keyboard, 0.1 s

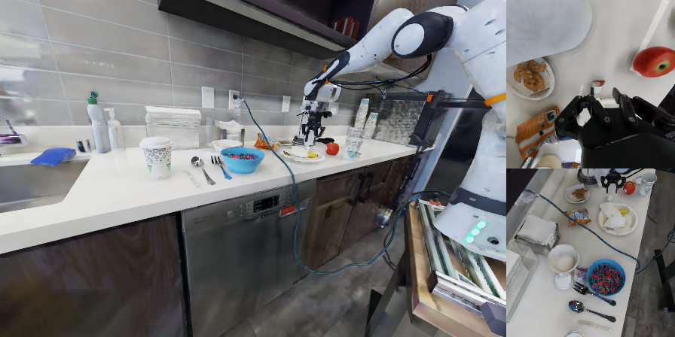R 360 193 1031, 0 100 -1, 73 0 -68, 49. Camera 259, 3 36 93, 100 -8 0

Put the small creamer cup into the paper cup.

> f2 x1
